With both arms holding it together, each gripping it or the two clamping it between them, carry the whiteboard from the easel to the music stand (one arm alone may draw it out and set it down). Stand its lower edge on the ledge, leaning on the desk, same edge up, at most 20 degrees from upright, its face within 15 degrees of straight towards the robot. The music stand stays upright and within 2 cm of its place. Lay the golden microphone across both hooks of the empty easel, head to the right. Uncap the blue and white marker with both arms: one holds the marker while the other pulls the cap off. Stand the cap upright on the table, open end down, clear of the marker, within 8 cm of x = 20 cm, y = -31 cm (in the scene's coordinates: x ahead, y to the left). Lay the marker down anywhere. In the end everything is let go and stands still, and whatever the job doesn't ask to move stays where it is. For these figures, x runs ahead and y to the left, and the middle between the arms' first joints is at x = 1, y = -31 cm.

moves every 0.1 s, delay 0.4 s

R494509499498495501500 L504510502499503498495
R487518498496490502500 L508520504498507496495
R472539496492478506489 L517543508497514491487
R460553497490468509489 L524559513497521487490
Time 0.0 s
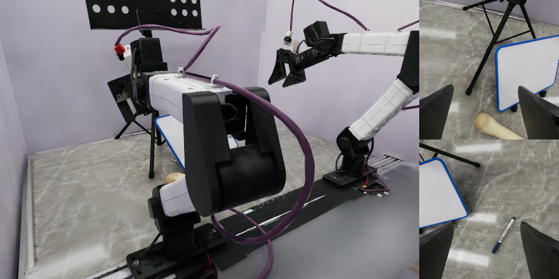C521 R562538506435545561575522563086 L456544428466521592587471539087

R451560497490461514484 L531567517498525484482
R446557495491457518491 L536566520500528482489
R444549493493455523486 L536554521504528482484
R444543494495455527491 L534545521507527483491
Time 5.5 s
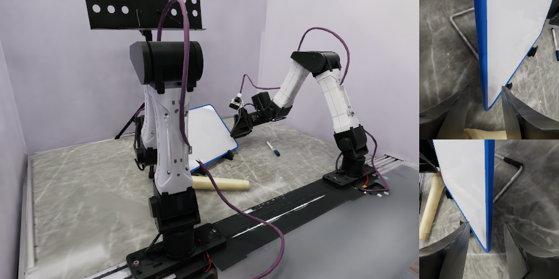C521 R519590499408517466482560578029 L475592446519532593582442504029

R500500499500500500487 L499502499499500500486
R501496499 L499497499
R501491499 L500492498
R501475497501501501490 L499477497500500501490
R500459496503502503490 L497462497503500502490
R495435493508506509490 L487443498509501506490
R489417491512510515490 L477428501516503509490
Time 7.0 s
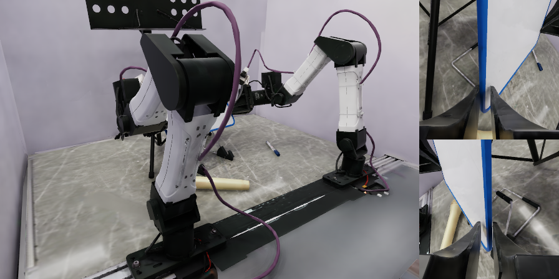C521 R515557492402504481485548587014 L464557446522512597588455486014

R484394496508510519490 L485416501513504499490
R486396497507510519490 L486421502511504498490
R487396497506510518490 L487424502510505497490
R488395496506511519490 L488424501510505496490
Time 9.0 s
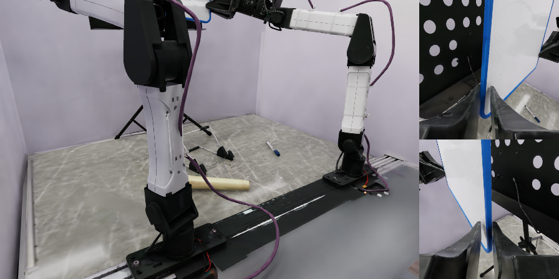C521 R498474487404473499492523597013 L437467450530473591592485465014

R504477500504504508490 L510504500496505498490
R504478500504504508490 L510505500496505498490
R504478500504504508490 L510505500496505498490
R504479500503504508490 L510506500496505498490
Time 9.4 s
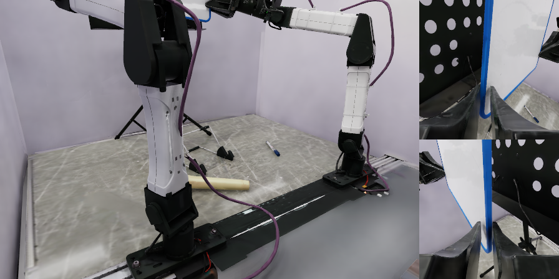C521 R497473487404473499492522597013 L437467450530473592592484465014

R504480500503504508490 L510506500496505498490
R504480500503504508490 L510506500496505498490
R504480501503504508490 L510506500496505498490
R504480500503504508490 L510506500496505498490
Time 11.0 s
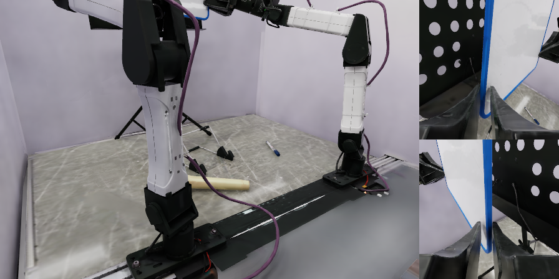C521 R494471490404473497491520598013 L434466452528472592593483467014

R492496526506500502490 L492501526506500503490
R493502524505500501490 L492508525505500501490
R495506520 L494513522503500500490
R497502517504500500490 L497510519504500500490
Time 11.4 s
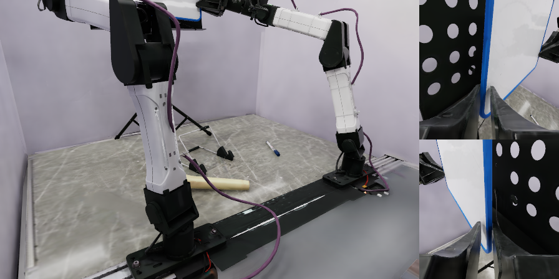C521 R488471501403475495490517598013 L429469462526468591593482467014

R499502513503500499490 L499511514503500499490
R502503509502500497490 L501513511502500498490
R503504506501500497490 L502514508501501497490
R504504505 L503513507
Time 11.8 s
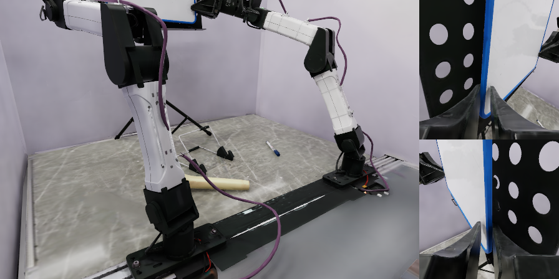C521 R484474508403475494490515598013 L425473468526467591593483467014

R504503504501500498490 L504511505501500498490
R504502504501500498490 L504510504
R504503504500499497490 L504511504501500498490
R504501503 L505509503501500498490
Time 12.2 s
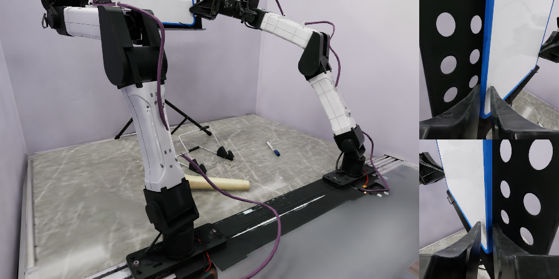C521 R483475509403478494490515598014 L424476470525466591592480467014

R505500502501499498490 L506507502
R505500502 L506505502
R505500502 L506504501
R505500502 L506503501
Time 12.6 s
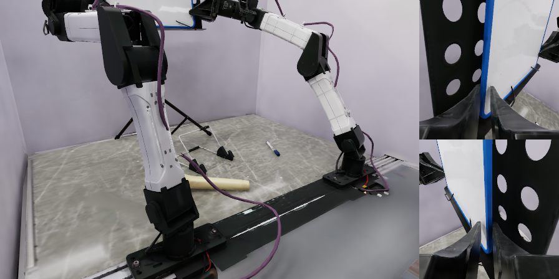C521 R483477510402481494491516598014 L423479471524466591591477467014

R505500502 L506503501
R505500502 L506502501
R504500502 L506502501
R504501502 L505502501
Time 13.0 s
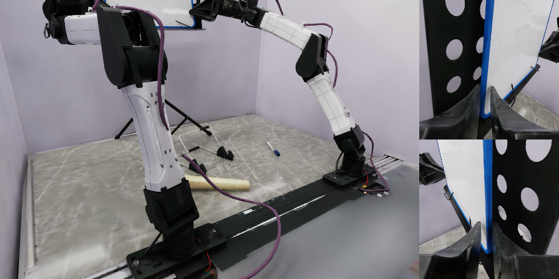C521 R483477510402482494491516598013 L423480471524465591591476467014

R502501501 L503502501
L501502500
hold
hold
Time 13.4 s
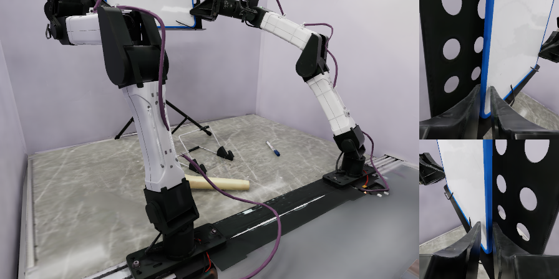C521 R484477510402482493491515598013 L425480471524464590591476467014

hold
L499502501
hold
hold
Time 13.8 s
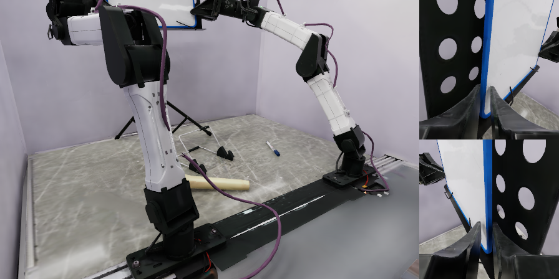C521 R484477510402482493490515598013 L425480471523464590591477467014

hold
hold
hold
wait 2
R500501500499500500514 L500501501499500500514
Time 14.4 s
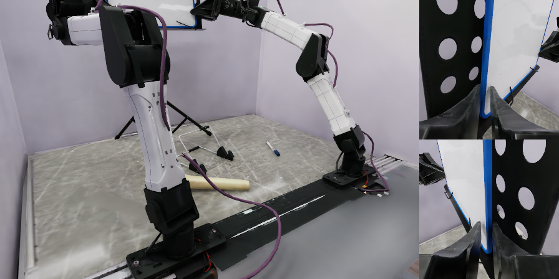C521 R484477510402482493490515598013 L425480471523464590591477467014

R500501500499500500511 L500501501499500500511
R500502500499500500510 L500501500499500500510
L494497498
L490495496502496499500
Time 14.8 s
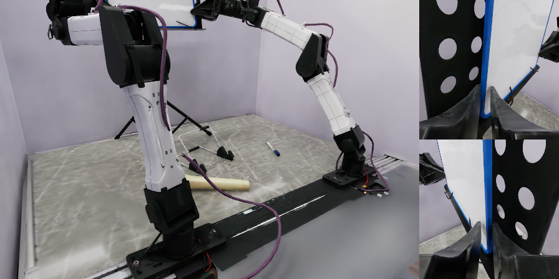C521 R484477510402482493490515598014 L425480471523464590592477467014

R502496498 L491494496503496499500
R510491498500500501505 L490493491503497499504
R516489499500500501505 L487491485503497499500
R533486498500500501516 L483489469502497498515
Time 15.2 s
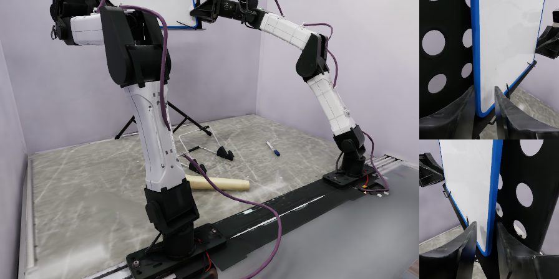C521 R483479511402483493490516598024 L428482473527467590590476464025

R548480494500500501512 L483487456501498497513
R560482474495504498510 L504493439496501488510
R563483453492507497500 L528495427493504480500
R560498436487509492500 L552504424491506469500
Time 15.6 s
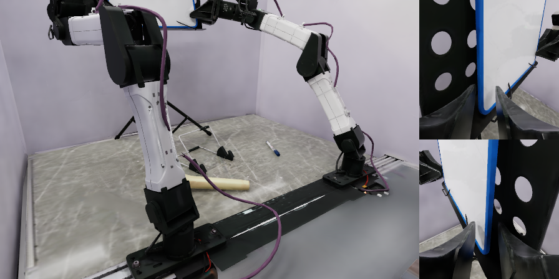C521 R484480511402484493490518598032 L424481470525466591591476466031

R556510434485512488500 L563506426491507463500
R550540459479517480500 L560522444489507455500
R545571487474522472500 L552538461487507449500
R539596513471525466500 L543555480482505444507
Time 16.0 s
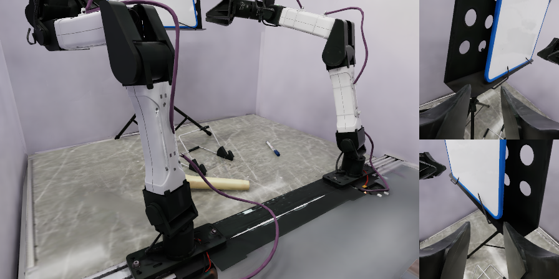C521 R502478500401489499496525597042 L424485451516470594585455471041

R536609526469526463500 L537565491477503441507
R539610529469525463500 L535569497471499443509
R544605527471525464500 L536572500466496447505
R549597522473523465500 L535579500458493452507
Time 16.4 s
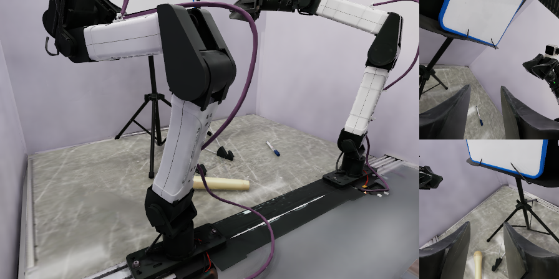C521 R518485485401504513513538591042 L445493434510475596558423474043

R551592517474522466500 L535588499451491457500
R552590515474521467495 L536595497444490465506
R551593514474520466495 L538593493440491474500
R550597514473519465495 L539588488438492487506
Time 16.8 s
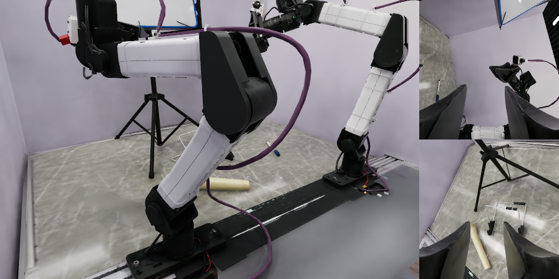C521 R528514493414542528548550572042 L460509432506498600514401498053

R550598513472518464500 L537588486437493496500
R552596511472517464500 L535587484438494506507
R553592509472516464500 L531583482440495514500
R552591507473515465500 L525579483444496523506
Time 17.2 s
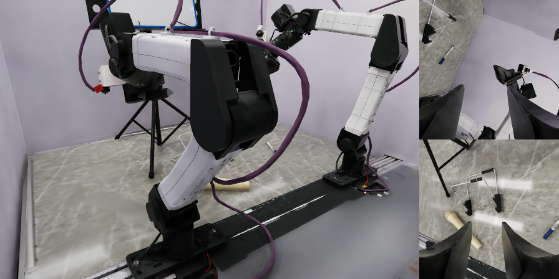C521 R541537499436570531574546550037 L475535432510548587484414549060

R549590504474513466500 L519577485449498529500
R539588499477510470500 L506576488459497529500
R530583495481508474500 L495573491468497527500
R521563493486506481500 L487554495481495521500
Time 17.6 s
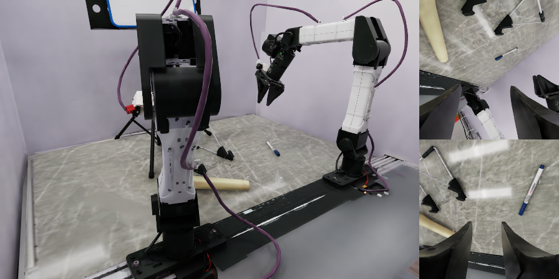C521 R553564505466592519592528528036 L491561428509590542494458591067

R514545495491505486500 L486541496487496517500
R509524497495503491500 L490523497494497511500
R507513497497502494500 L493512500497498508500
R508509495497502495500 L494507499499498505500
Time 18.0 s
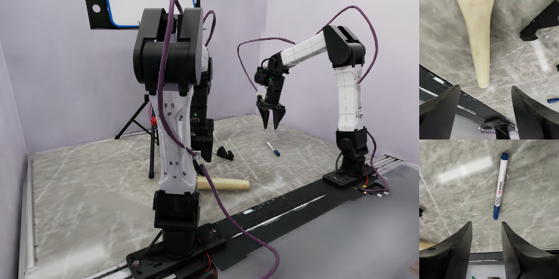C521 R561590505492600501598508517036 L495584425487599505503496600069

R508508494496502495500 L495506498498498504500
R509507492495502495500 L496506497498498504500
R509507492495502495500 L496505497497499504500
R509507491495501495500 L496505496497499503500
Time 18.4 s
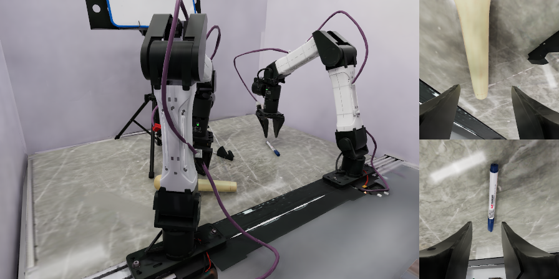C521 R561594507495600502599505516036 L494589425481598502502498600069

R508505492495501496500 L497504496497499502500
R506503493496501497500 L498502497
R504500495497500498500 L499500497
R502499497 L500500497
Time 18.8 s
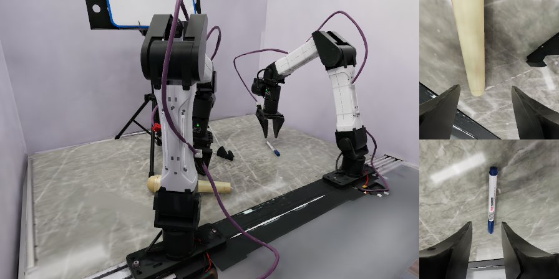C521 R562595507496600501599503515036 L493590426479598501501499600069

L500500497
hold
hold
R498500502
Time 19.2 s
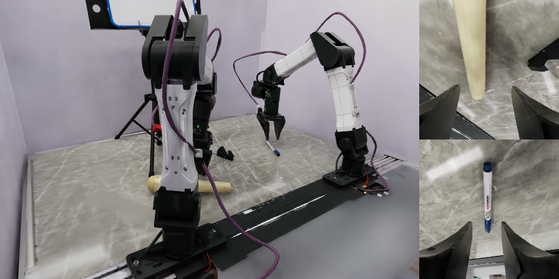C521 R563596505499600497599501514036 L493590425478597500500500600069

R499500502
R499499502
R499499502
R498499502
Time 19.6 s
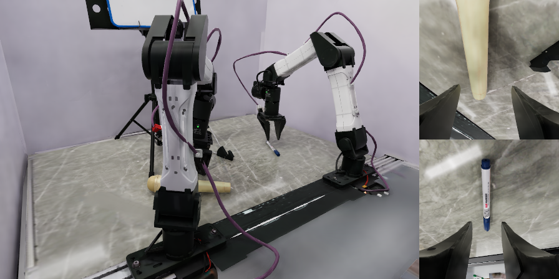C521 R563596504500600497599500514036 L493590425478597499500501600069

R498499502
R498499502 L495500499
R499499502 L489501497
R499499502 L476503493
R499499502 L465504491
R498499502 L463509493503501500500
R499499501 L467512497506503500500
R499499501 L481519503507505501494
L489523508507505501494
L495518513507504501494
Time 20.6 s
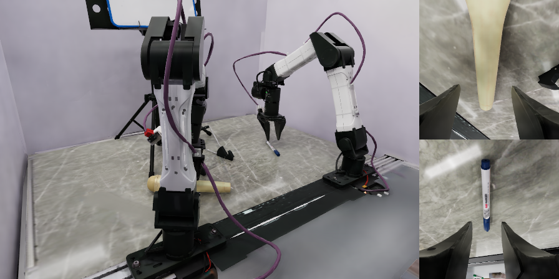C521 R563596504500600497599500514036 L484594420478597493497506600069

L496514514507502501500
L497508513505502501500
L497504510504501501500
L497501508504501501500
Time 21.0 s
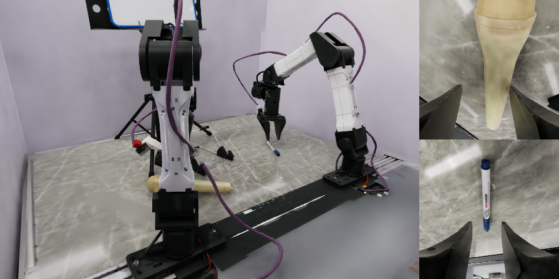C521 R563596504500600497599501514036 L481601417478597495499505600063

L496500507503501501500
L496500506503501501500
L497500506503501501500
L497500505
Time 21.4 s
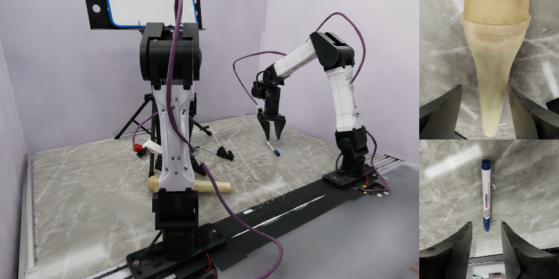C521 R563596504500600497599501514036 L480603419478597497500503600062

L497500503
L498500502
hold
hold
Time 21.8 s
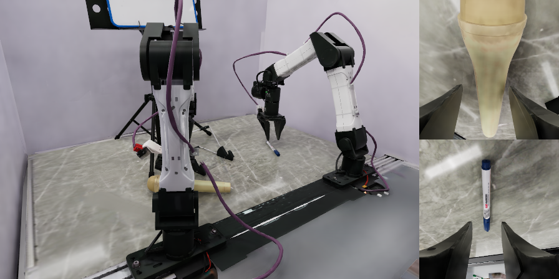C521 R563596504500600497599501514036 L480603420478597498501502600062

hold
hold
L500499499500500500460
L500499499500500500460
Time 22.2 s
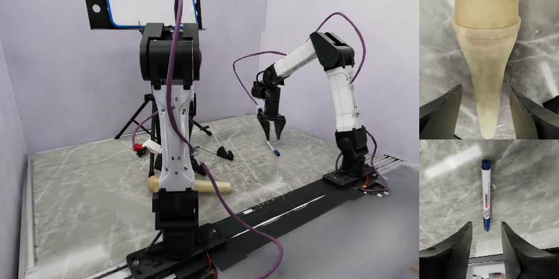C521 R563596504500600497599501514036 L480603420477597499501501600062

L500499499500500500460
L500499500500500500467
L500499500500500500467
L500499500500500500467
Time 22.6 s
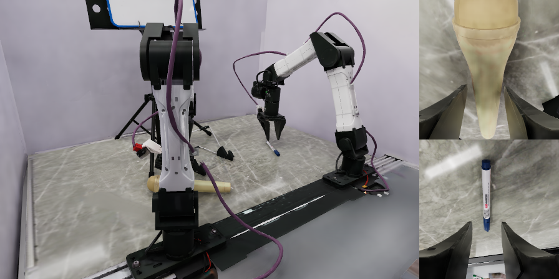C521 R563596504500600497599501514036 L480603420477597500501501600034

L500492501500504499490
L500484501500507499490
L500466501499516498490
L501448503499523497490
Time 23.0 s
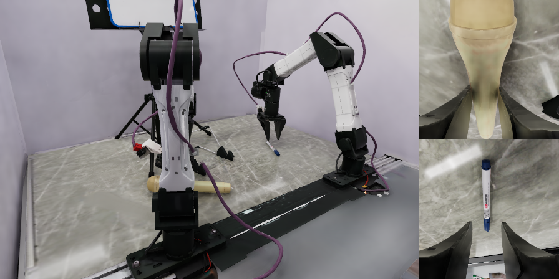C521 R563596504500600497599501514036 L480603420477597500501501600034

L502435505500529496490
L504432502499532495490
L512438502496541494490
L520444506494548494490
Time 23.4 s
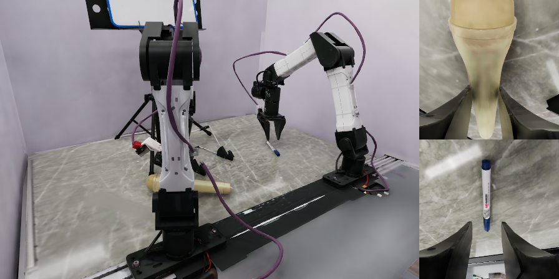C521 R563596504500600497599501514036 L479598420477597500511502599034

L532460518494556494490
L542477528494560495490
L550494535494562496490
L551500540495562496490
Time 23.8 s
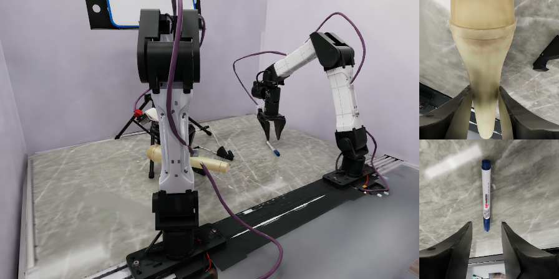C521 R563596504500600497599501514036 L478577424480598509542500591034

L550499545499562497490
L550498548501562496490
L550498549503562497490
L551498550503562497490
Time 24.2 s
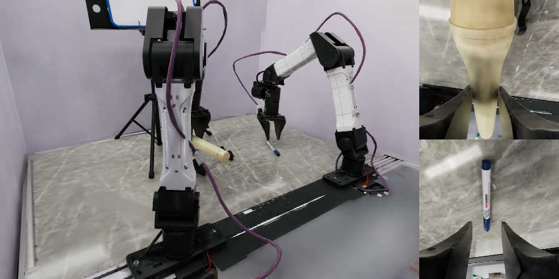C521 R563596504500600497599501514036 L490573434488598512585504553034

R500504500 L550498550504563497490
R499508501500501500500 L548499550504563498490
R499517501500502500492 L523503548503551498490
R499527501500502500492 L498508546502540498490
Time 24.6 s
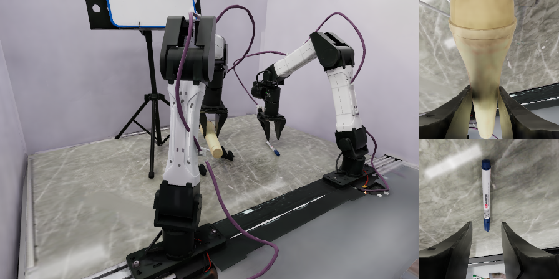C521 R563596504500600497599501514036 L503573449497598517600504498034

R500529500500502500494 L490520530500525497490
R502529496 L490529518500515497490
R502523496 L500533508500509496490
R501517497 L510535507502507495490
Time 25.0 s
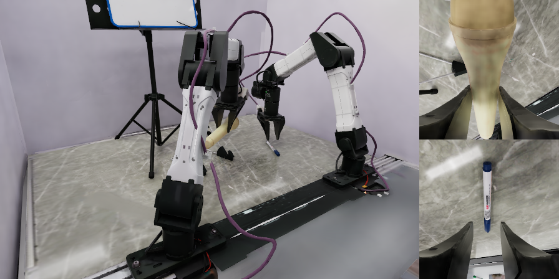C521 R562597506498600499599502514029 L511574465506598520586506449034

R501515497 L516523509504506494490
R502514495498502499500 L516514512506504493490
R503513494497502498500 L516503513506503493490
R504513493497502498500 L516499511505503493490
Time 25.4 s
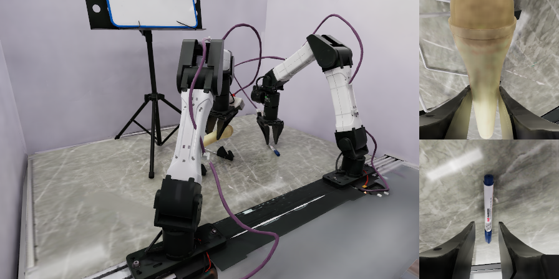C521 R562602506498600499599502514029 L504585466505599514581505441034

R504512493497502498500 L515497508504503494490
R504511494497502498500 L515497507504502494490
R502506497 L514497506503502494490
R500502500 L514497505503502494490
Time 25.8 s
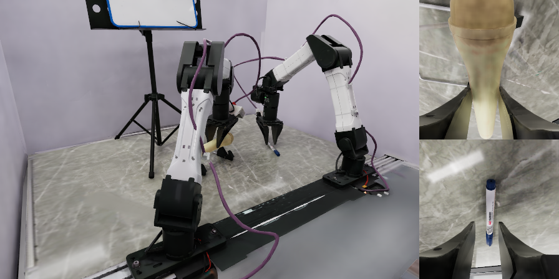C521 R562602506498600500599502514029 L504590468505599516580505440034

L513497504502502495490
L510497503502502496490
L507497501
L503497501
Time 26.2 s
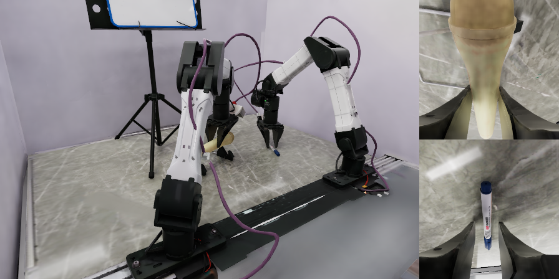C521 R563605505500600497599501513029 L505590469508598517580505440034

L500497501
L499497500
L498497500
L498497500
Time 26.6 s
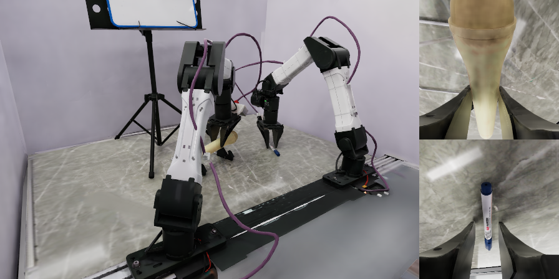C521 R563605505500600497599501512029 L508590469511598518579502438034

L498497500
L499497500
L499497500
L499498500
L499498500
L499498500
L499501500
L499505500
L499511500
L499517500
L499519500
L499518502
L500513503
L500510504
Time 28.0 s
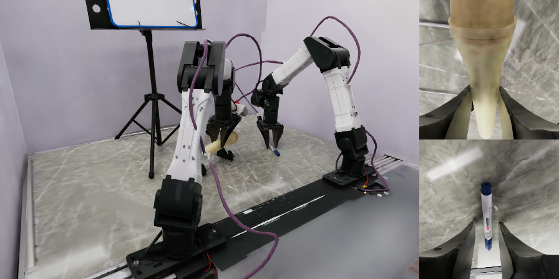C521 R563605505500600497599501512029 L508591469512598518579502438034

L500507504
L499507502
R500499500501500500471 L499506501500499501520
R500500500501500500471 L499506501500499501520
